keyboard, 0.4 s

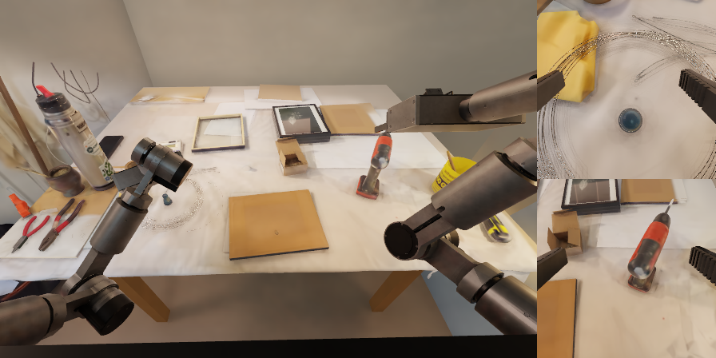R 287 273 441, -1 65 76, 100 0 2, 92. L -347 503 505, -36 79 50, 82 1 58, 86. Base. Head 0 45. Camera 573, -1 69 72, 100 1 0

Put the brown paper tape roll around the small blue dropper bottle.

L> a6 r9 w7
